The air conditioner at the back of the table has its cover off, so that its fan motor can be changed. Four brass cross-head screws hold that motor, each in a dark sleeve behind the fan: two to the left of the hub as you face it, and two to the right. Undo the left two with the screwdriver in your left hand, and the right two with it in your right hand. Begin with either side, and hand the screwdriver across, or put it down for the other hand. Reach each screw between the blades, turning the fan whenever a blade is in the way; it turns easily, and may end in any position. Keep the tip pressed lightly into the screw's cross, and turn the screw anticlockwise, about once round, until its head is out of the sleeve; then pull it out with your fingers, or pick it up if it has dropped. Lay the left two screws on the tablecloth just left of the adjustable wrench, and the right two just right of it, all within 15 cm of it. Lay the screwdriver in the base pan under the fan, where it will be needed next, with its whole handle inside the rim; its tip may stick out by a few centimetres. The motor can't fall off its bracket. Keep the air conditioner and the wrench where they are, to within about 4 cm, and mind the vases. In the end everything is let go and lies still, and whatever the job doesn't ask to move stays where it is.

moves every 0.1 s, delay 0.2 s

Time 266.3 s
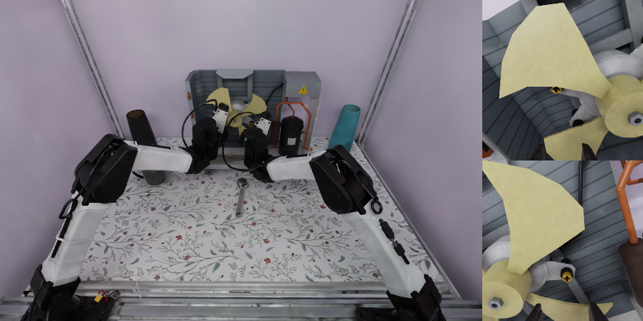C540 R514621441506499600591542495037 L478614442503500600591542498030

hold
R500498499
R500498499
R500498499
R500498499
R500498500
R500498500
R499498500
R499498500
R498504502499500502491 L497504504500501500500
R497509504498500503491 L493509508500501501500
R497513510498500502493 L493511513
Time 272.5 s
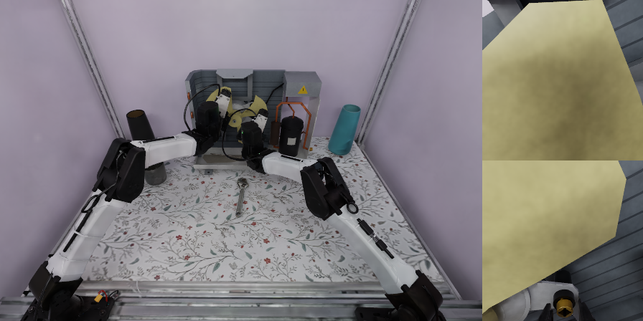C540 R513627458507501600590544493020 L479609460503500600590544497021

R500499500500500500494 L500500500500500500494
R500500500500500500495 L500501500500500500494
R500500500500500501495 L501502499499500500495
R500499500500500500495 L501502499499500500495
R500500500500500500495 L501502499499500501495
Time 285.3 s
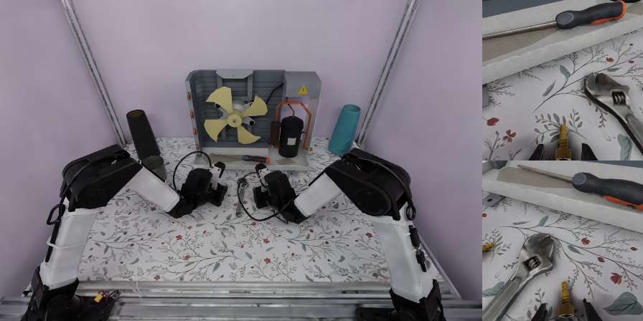C540 R517665402463549579591502541029 L484665405542549576587502451030

R491430517512501500500 L504443521509491490500
R492439518513502498500 L503456523510487489500
R495458514511502496500 L499470520509487490500
R496464514510503494500 L499474522509485489500
R494460517512503494500 L502476525510485487500
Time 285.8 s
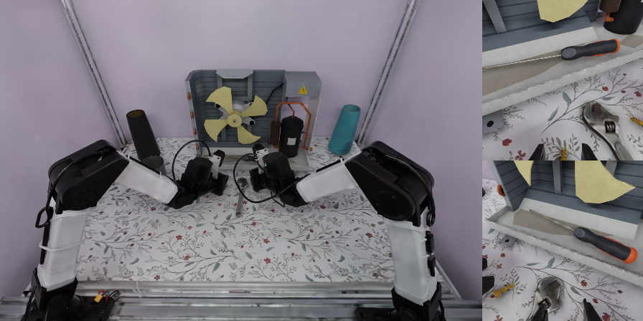C540 R513644408462540584591500542029 L485653409541543581589499455030

R493459517513503495500 L503481523510486488500
R492457518514503496500 L502484523510485488500
R492461518514504495500 L501483523510485487500
R493466517512504495500 L501480523510485487500
R491467519513504495500 L501478523511485487500
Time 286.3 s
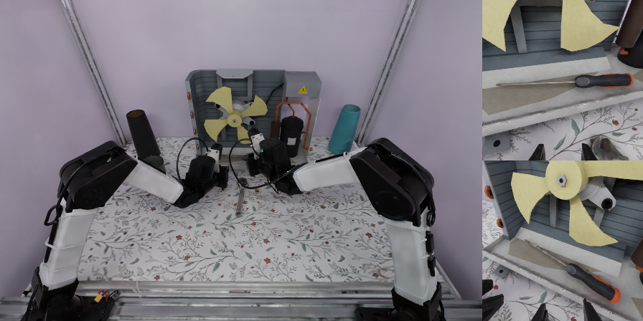C540 R511630415465529589592490539029 L486648416533531589594492468030

R490471519513503494500 L500478523511484487500
R490477517511503494500 L500480521510486488500
R489473519512503495500 L500482521510485487500
R489468520514503495500 L499483521510485487500
R489469519513503496500 L499484519509486488500
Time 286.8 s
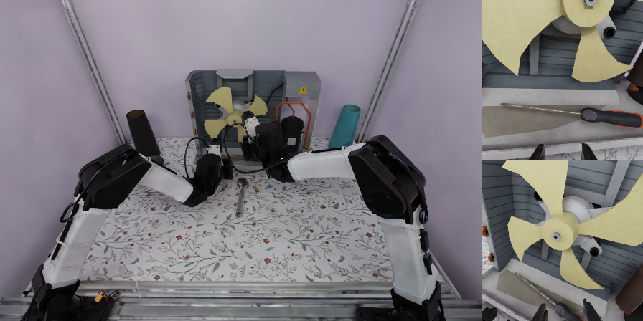C540 R508615423469515594592480534029 L487644424522517596597483480030

R490471521513503496500 L499485520509486488500
R491475521512503496500 L498486521508487489500
R492478521511502497500 L499486521508488490500
R494486515508502498500 L498491516505490492500
R499493516505502499500 L496495516503493495500
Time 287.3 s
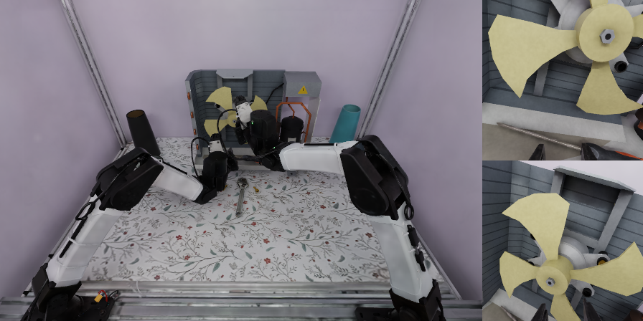C540 R503602430470502595591471529029 L488639431510504599596473491030

R501498516503502499500 L495496517501495497500
R502501517 L496497518501496498500
R502506516 L496500517500497499500
R500509513 L494504517499497501500
R499510512 L492507517498497502500
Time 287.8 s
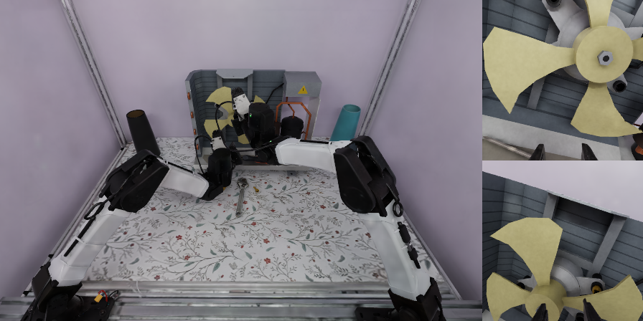C540 R502597436472495596592469525029 L490636436506499600594467494030

R498511511 L493507517497497502500
R498511511 L494505517498497502500
R498512509 L495505515498498502500
R497512506498499499500 L495506511498498502500
R497512504498498499500 L495507508497499502500
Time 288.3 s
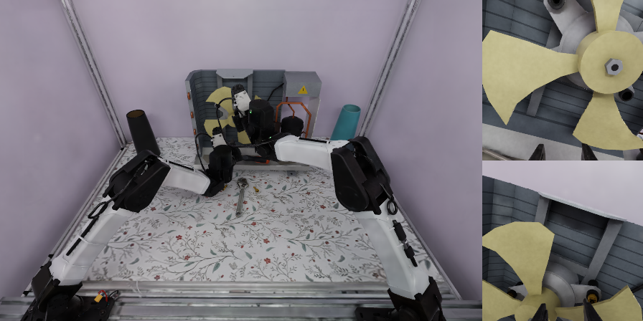C540 R503596440474495596592469524029 L490635440504498600594466495030

R496512502 L496507507497499502500
R496511502 L496506507
R497511502 L496505507
R498510502 L496504506
R499507502 L497504504
